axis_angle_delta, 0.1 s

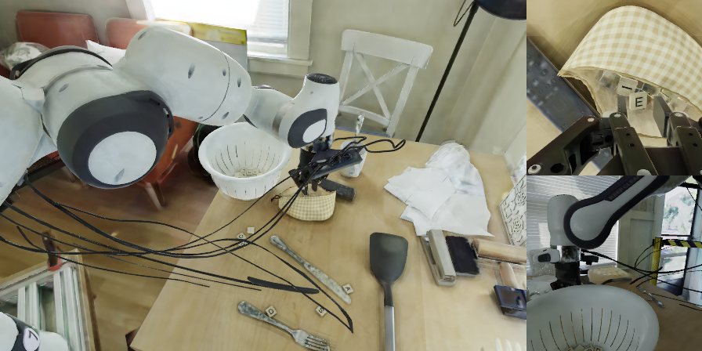R 733 107 52, 0 -1 -100, -99 11 0, 30. Camera 328 -348 688, 35 63 -70, 87 -50 -2

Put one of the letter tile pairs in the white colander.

position: -1.5 -2.6 2.1; rotation: 0.05 0.06 -1.00 4.3; gripper: 3.0
